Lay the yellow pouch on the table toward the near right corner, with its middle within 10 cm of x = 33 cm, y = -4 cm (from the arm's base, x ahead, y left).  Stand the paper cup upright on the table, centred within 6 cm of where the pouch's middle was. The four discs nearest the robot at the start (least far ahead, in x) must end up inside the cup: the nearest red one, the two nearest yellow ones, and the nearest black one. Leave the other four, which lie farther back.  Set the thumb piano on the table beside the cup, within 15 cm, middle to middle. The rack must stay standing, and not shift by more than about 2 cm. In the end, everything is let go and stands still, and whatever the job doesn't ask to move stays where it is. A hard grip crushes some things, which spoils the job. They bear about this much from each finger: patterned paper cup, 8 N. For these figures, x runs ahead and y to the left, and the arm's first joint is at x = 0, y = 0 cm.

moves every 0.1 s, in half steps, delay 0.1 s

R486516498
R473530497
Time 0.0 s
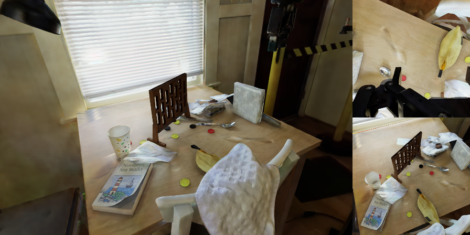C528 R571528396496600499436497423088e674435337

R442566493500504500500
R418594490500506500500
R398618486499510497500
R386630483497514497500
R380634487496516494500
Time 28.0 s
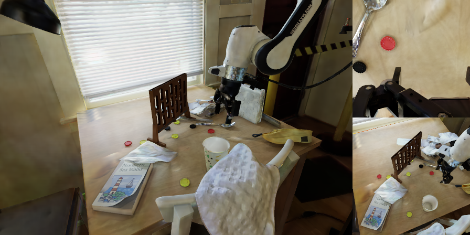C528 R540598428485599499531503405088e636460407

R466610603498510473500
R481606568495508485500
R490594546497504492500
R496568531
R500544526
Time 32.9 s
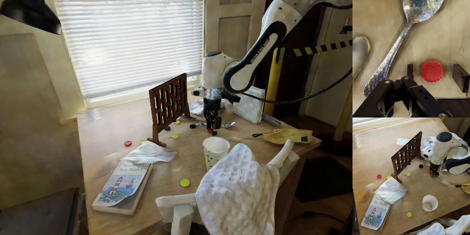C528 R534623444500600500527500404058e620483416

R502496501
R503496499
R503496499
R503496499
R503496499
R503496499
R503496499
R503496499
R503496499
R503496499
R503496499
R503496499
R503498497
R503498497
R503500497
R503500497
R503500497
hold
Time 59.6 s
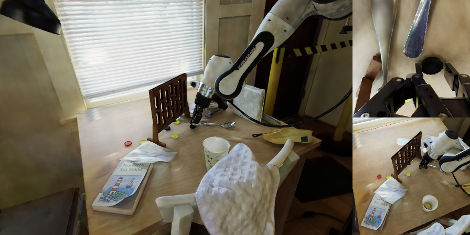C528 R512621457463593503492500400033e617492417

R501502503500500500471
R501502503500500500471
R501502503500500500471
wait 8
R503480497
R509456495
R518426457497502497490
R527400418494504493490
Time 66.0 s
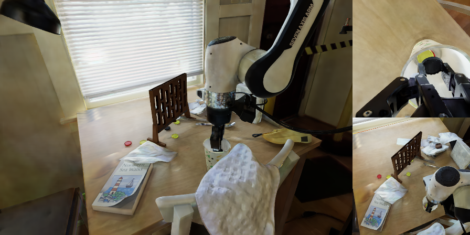C528 R529603382500600500466500406029e611455379

R498422506500500500511
R499396513498502499506
R480408548500506504500
R463430580502512510500
R441478612505516515500
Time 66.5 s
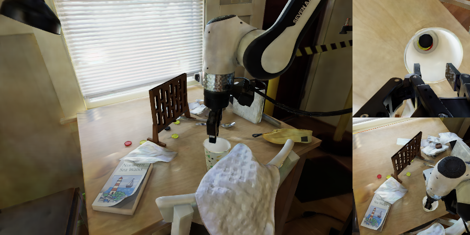C528 R525589386497600502464501407040e616450377

R422516630505520519500
R405550640507520525500
R396576643510520528500
R390596641513518527500
R387606637513516527500
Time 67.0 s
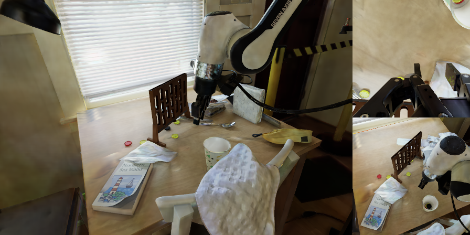C528 R514588410483598510453501412040e614454381

R388610629513516525500
R392612626514516523500
R407610604511512515500
R421606586509506510500
R440588557506502507500
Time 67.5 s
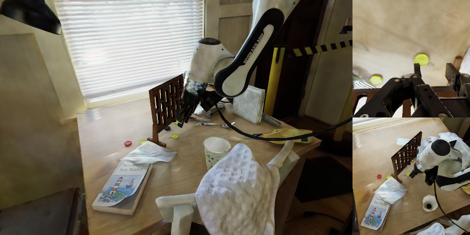C528 R500604431472594519444499417040e601471389

R455572540505500504500
R470550525
R477534519
R483524515
R488520514
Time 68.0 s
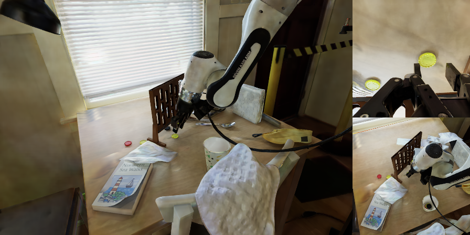C528 R494612436470593519443499418040e597482392

R490520513
R492522514
R494520510
R493516506
R494508504
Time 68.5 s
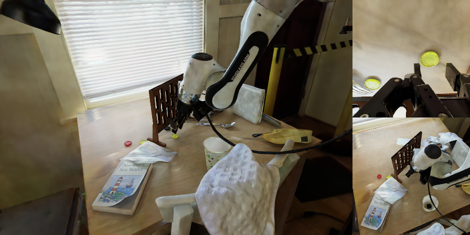C528 R494614437470593521444500417040e596483392

R497502503
hold
R502496501
R503496499
R503496497
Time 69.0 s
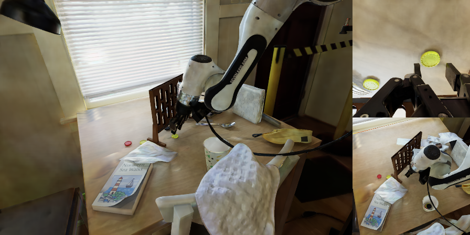C528 R493615438470593521444500417040e595485392

R503498497
R503498497
R503498497
R503498497
R503498497
R503498497
R503498497
R505498498
R505498498
R505498498
R504496500
R503496499
R502496501
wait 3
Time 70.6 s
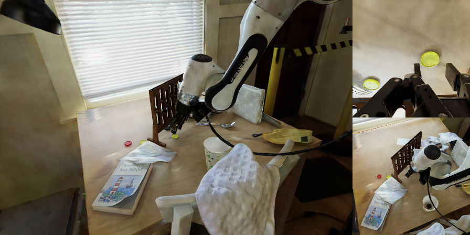C528 R493615437470593521444500417040e595485392

hold
hold
R494512504500500500518
R489522506500500500518
R484532507500500500516
R481542509499500502507
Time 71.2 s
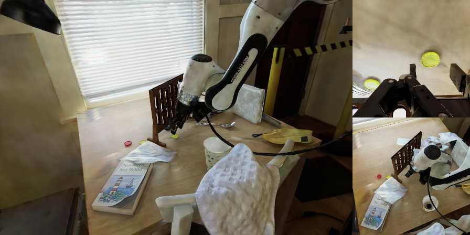C528 R493615437470593521444500417055e595485392

R476544510
R473544513
R475534513
R476524512
R478518511
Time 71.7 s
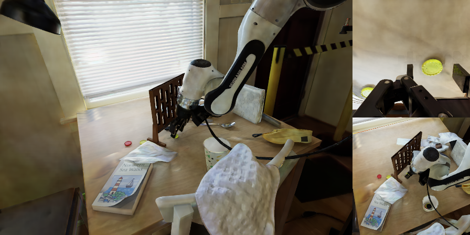C528 R493619438470593520443500418058e594488392

R479514509
R482514508
R482514508
R484514507
R488512504
